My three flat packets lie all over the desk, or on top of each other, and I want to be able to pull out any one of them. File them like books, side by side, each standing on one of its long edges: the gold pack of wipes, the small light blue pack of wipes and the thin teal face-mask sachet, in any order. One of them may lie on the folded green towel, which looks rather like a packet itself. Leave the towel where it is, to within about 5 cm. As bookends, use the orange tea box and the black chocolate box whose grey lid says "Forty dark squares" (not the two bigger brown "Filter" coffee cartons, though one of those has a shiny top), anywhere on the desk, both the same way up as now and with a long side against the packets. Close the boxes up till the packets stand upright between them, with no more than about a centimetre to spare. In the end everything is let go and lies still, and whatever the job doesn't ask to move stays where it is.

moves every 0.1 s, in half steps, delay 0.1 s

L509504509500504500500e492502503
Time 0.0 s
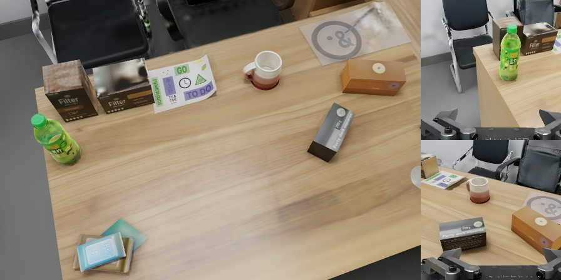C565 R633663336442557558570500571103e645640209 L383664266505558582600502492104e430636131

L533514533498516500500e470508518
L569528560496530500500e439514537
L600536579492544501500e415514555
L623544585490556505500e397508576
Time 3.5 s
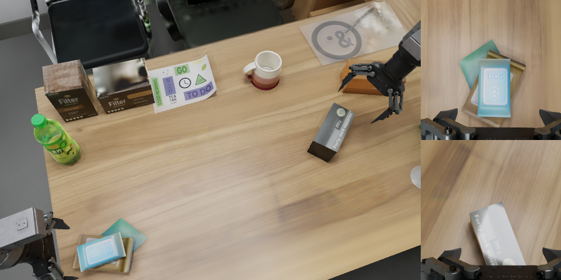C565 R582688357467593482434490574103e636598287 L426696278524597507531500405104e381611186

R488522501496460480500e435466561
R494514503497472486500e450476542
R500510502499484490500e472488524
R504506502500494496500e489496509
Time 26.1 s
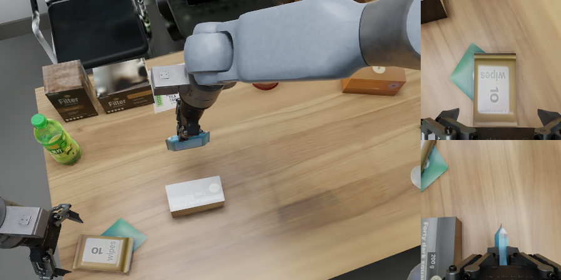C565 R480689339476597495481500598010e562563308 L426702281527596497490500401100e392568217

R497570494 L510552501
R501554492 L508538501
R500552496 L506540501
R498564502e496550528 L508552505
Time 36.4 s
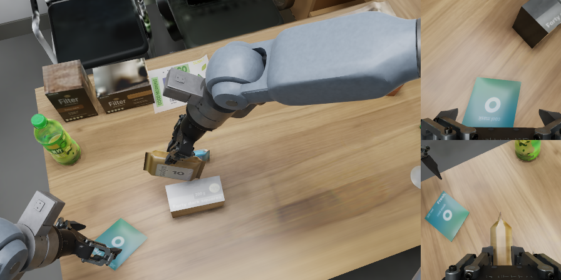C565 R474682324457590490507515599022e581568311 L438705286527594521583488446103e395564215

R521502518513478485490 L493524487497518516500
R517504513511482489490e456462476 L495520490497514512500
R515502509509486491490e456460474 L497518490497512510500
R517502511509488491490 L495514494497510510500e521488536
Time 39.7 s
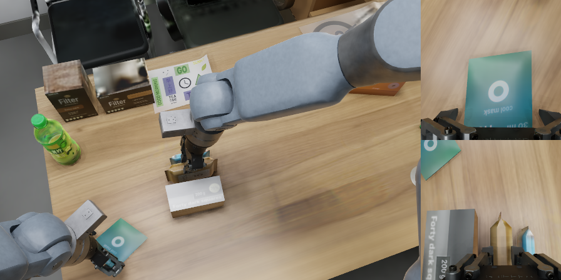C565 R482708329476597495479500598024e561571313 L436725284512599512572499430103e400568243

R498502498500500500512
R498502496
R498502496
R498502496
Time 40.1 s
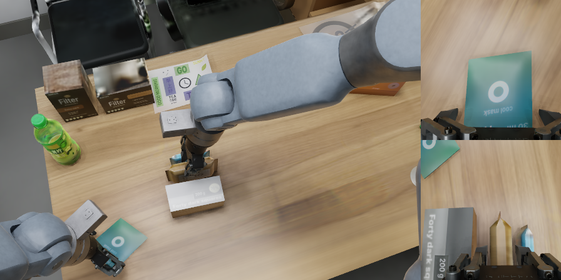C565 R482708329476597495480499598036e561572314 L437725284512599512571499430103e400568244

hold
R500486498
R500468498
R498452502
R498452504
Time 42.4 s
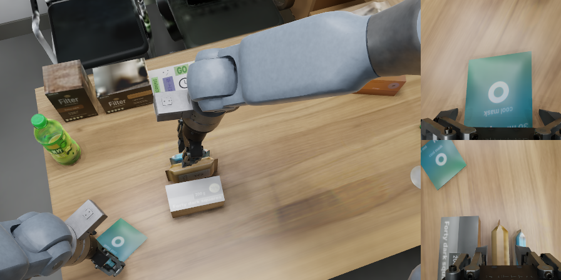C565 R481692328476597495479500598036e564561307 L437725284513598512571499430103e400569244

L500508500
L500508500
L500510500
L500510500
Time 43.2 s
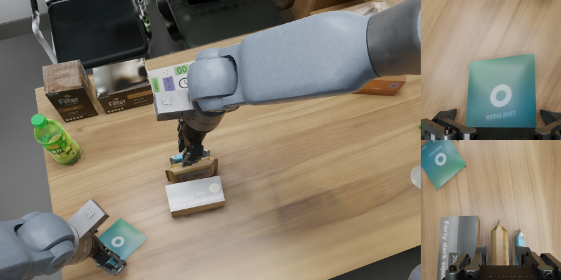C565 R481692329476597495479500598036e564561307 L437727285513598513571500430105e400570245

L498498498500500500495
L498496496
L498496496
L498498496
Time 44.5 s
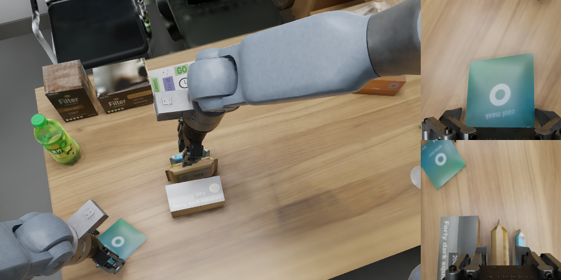C565 R481692328476597495479500598036e564561307 L437726285513598513571500430092e400569244

L498500500500500500490
L498500500500500500490
L498500500500500500490
L498500498500500500495
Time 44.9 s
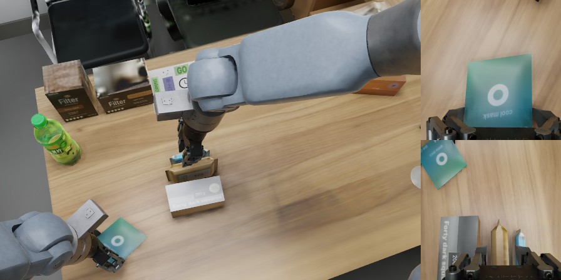C565 R481692328476597495479500598036e564561307 L437725285513598513571500430088e400569244

L498502498500500500495
L498502500500500500495
L500500500500500500505
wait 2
R498498498498504502496 L500490500500500500490
R496496496496508506500 L500478500
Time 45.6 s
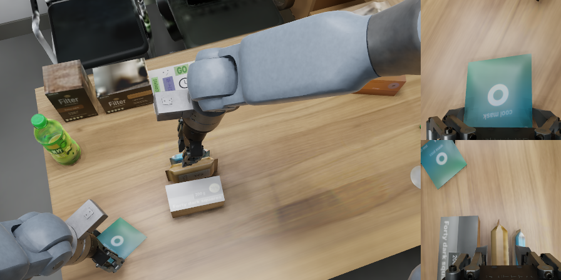C565 R481692328476597495480500598036e565561307 L437725285513598513571500430088e400568243

R493490493491518511500 L504458504500496498490
R487486489487524515500 L507446507500494496490
R487484485485526515500e530502501 L509446513503490490490
R487484483485528517500e528498496 L513452517503484484490
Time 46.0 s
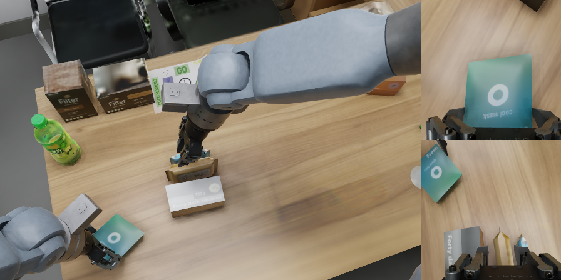C565 R479689327467594492494506600033e571562308 L437717286515598513573498432087e401564238

R489482487487528517500 L512460521504478482490
R491484487487528517500 L512466525504476482490
R487482487485528517500 L512470525504476480490
R487482483485528517500e530502497 L512470527504476480490
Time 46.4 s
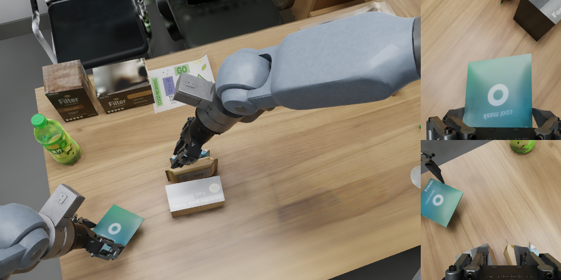C565 R477685324453588491514517598033e578563307 L440710289525595518582489444087e398563228

R487484483485528517500e530504497 L510468527506476480490
R491484483485528517500 L512466527506476480490
R487482485485528517500 L514468527504476478490
R488484481485528517500 L514468527506478478490
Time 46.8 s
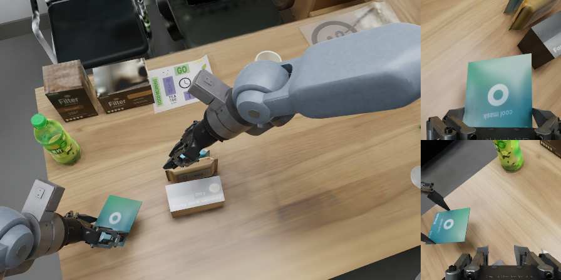C565 R474681322440580493531531590033e586564307 L443704294535590526589477460087e394566220

R486484481485528517500 L510468527506476480490
R488486479485528517500 L514468527504476480490
R488484479485528517500 L514468527504476480490
R488484479483526517500 L512468525506476480490
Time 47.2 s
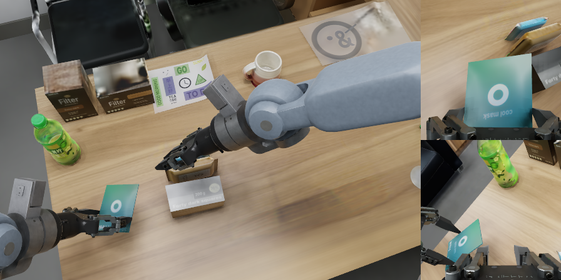C565 R471677320430571500545545577033e593568307 L445698299543583535590464475087e391569213

R486484481482526519500 L514468525506476480490
R488484481484528519500 L516468523504476478490
R490486479485526515500 L514470523504478480490
R490488479487520513500e529544510 L510474521503482484490
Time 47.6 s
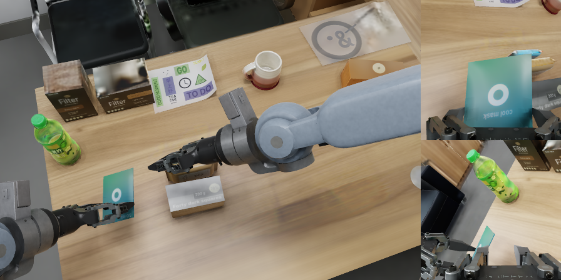C565 R468674317422562508553559561033e599573308 L448692304547576545587451490087e389573206

R491490485491516511500e529550510 L511478515503486488490
R491490485489520513500 L511478515503486488490
R487486483485524515500 L513474517503484484490
R492492481487516511500 L509478515503486488490
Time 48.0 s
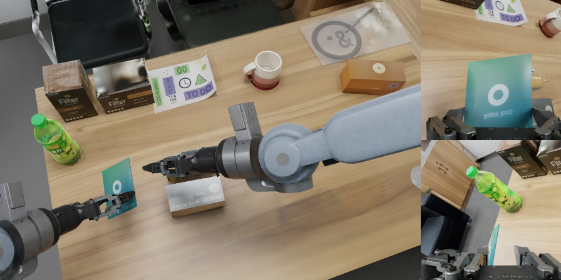C565 R466671315418555516555569547033e604581309 L450688307549570552582443500087e388575203

R495494486493510507500e521552508 L507486511503490492490
R496498496498506504500e522546506 L505490506
R499500494 L504496502
L502496502
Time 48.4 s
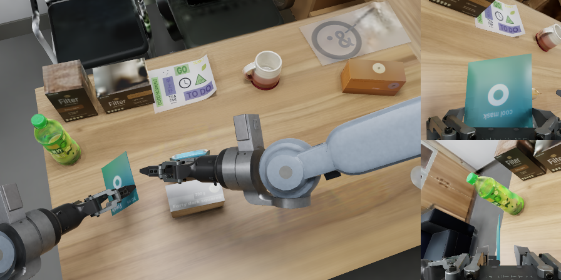C565 R465670313417552520555573540033e606588311 L450686308549567556579439504087e387577201

L502496502
L504496502
L504496502
L502496502
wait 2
R492506501
R484508503
R471516508
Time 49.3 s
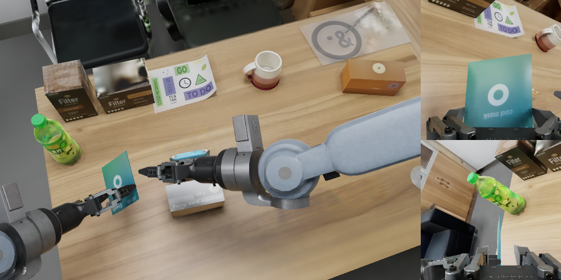C565 R464670313417552520555573540033e605589312 L451686309549567556579439504087e387577201

R463520511e474546526
R461524511e476556526
R461524509
R471516508
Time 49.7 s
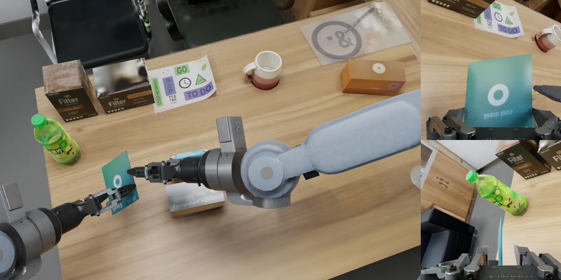C565 R456675314417552519555573540033e599596316 L451686309549567556579439504087e387577201

R483510509
R492504505500500500467e502526504
R496502502500500500467e508524503
R500500502498500500479
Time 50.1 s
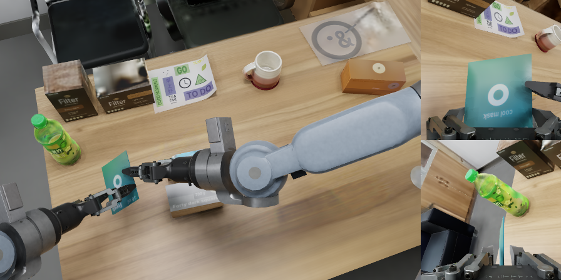C565 R454676315417552520555573541012e596599318 L451686309549567556579439504087e387577201

hold
hold
hold
L500500500500500502517
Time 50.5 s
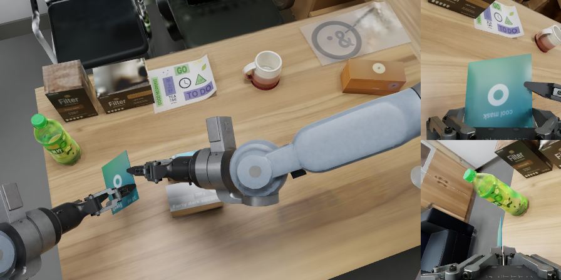C565 R454676316417552519555573540003e597600318 L451686309549567556579439504087e387577201

L500500500500500502517
L500500500500502500513
hold
hold
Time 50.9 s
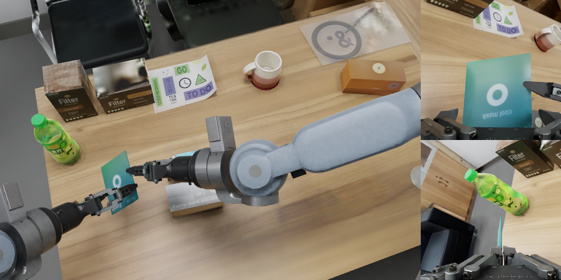C565 R454676315417552519555573540003e597600318 L451685309549567556579439503103e387577201

hold
hold
L495492490
L487482483
R504502500502496498498 L478464474500502502500
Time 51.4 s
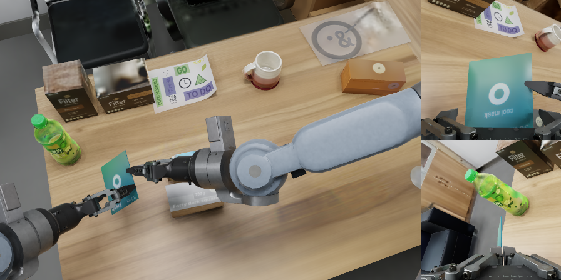C565 R454676315417552519555573540003e598600317 L449684307549567556579439503103e389574198

R506502501504492494498e514512497 L473452468
R514504505509484491498e521504492 L478446478499508510500
R518504506511478487498 L487450485495514516500
R523504512515476483498 L502452500494520522500
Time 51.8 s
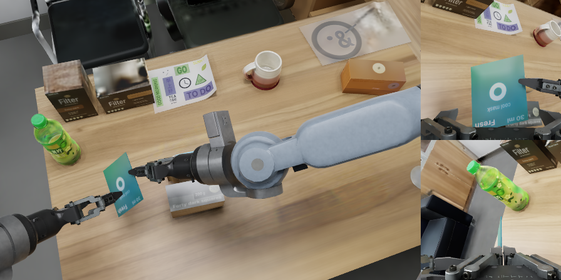C565 R456677315418556513554568549003e599600317 L445676302548571552582443501103e395566193

R523502512517474483498 L507456511494522524500
R525504512515472483498 L509462513494522524500e556426549
R525504512515472483498 L505468510494520522500e570418554
R525504516515474483498 L505478506495514516500
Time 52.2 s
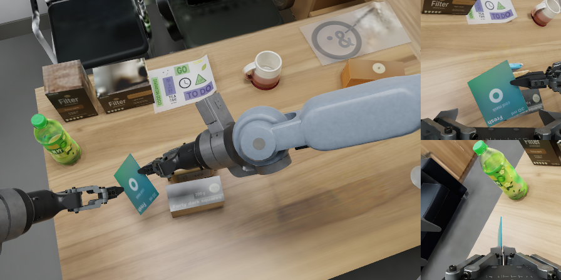C565 R461677316424565503550555567003e600593315 L447667303543580541590457490103e404553198

R525504512515472483498 L501486506495508510500
R523504510515472483498 L502492502498504504500e540466525
R523506512515472483498 L500496504e542464524
R523506510515472483498 L496502500
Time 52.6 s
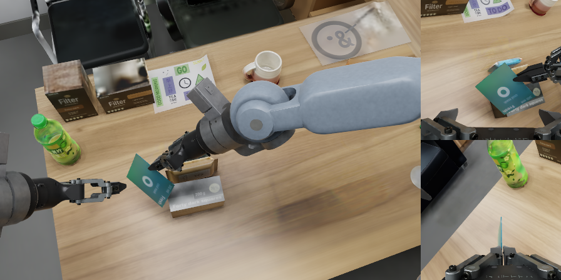C565 R466678317433574495540541582003e599586314 L448664304541584536591462485103e412545204

R525506512516472481498
R523504510516472481498e461438489 Le527480514
R523504510517472483498e453426484 Le535476519
R527504512518472481498 L496502500
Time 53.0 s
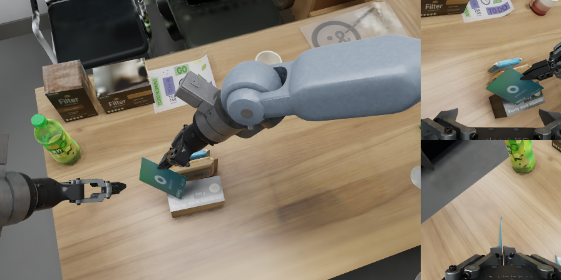C565 R471679318444582491525527593003e593578312 L448665304541584536591462485103e417541207

R527508510516472481498
R523506510515472483498e450444480 Le529482516
R525506510515472483498e440432473 Le536478521
R527504514518472481498
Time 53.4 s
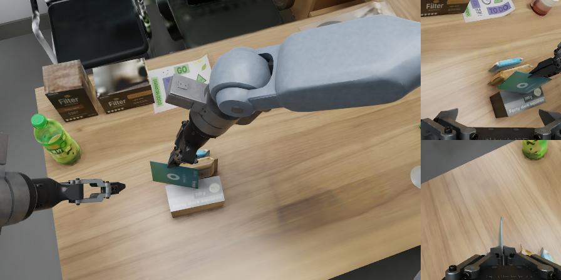C565 R476680319457590489506515599003e584568309 L447665304541584536591462486103e420539209

R523504512513478485498
R516504505509484489498e454458474
R514504505507486491498e448452470 Le531484517
R513504507509486491498 Le533482519
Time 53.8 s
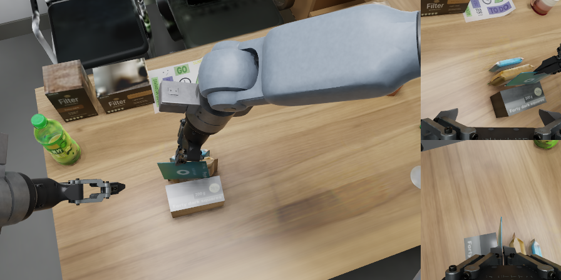C565 R479680321468594491492506599003e575559305 L447665304541584536591462486103e422538210

R515504509509488493498
R512504503507488493498
R510504503507490493498e468476479
R510504503505490492498e468476479
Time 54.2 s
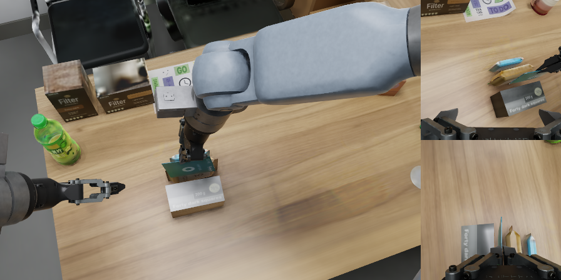C565 R482681322474596494482501598003e570554302 L447665304540584536591462486103e425536212

R508500505502494496498 Le521490512
R504500504 Le517492509
hold
hold
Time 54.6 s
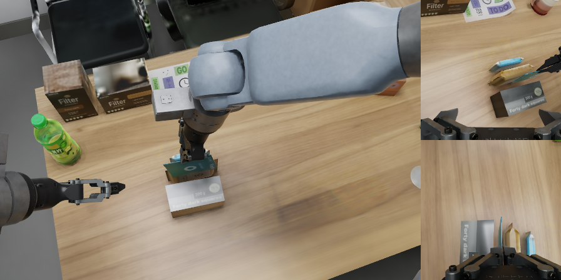C565 R482681322476597494480501598003e567552300 L447665304540584536591462486103e427536213

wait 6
R500512500
R500524500
R502552498
R500570496
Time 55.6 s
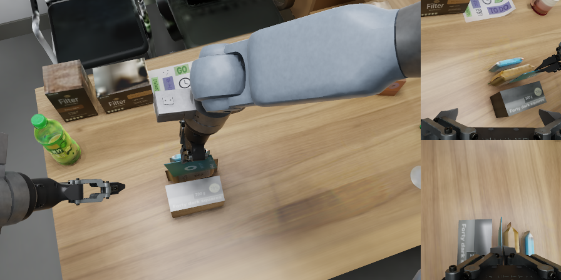C565 R482684323475597495480500598003e566554301 L447665304540584536591462486103e427536213

R502550494
R502548496
R498562500
R502548494
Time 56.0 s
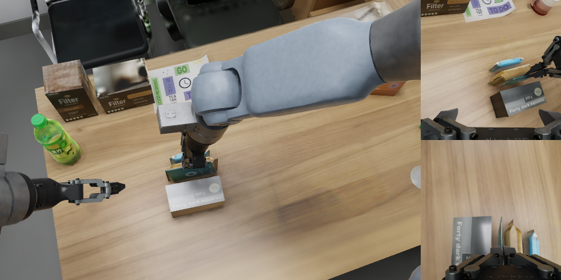C565 R482695323475597495480500598003e563559306 L447665304540584536591462486103e427536213

R500534496e502530520
R498532502e504534522
R498530496
R498516498
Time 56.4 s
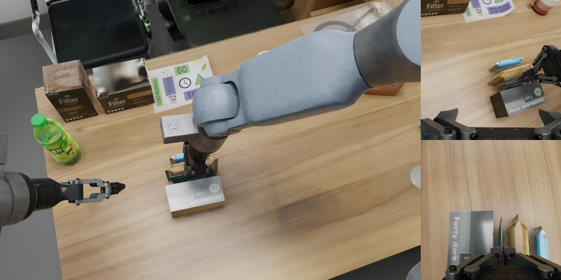C565 R483703322476597494480501598003e562565310 L447665304540584536591462486103e427536213

R498508500500500500514
R498506500500500500510
R498504500500500500507
hold
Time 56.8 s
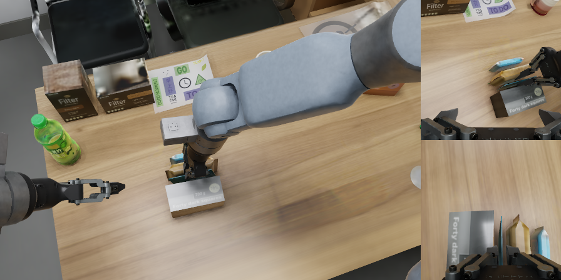C565 R483704322476597495480500598012e562566311 L447665304540584536591462486103e427536213

hold
hold
R498488498
R500476500
R498454500
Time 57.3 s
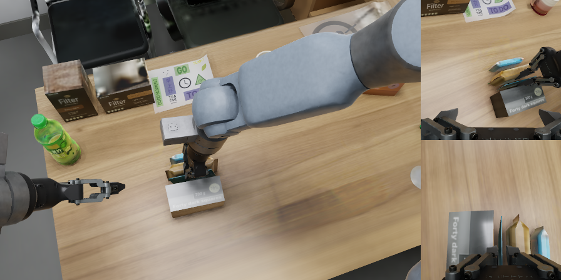C565 R483703322476597495480500598012e562565310 L447665304540584536591462486103e427536213

R500442500
R498448500502500500540
R498462500500500500540
R500480498500500500540
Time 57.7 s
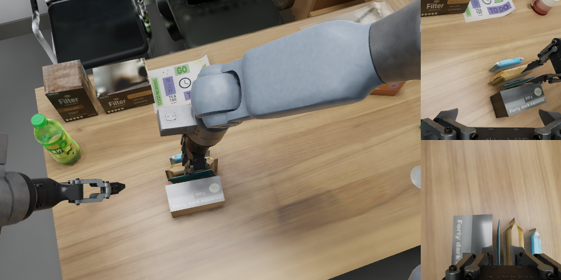C565 R483694322476597495479500598032e565560307 L447665304540584536591462486103e427536213

R500492502500500500540
R500496500500500500540
R500498500500500500532
R500498500500500500516
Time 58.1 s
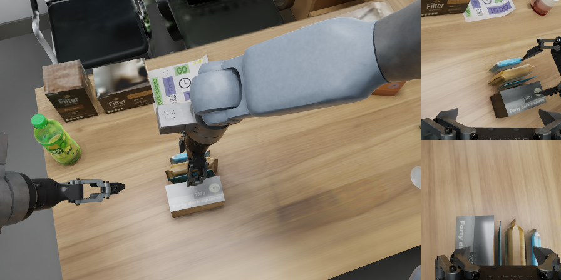C565 R483692322476597495479500598087e565559306 L447665304540584536591462486103e427536213

R500498500500500500506
hold
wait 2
R499498508500502502500e504502500
R497494534499506506500e512508505
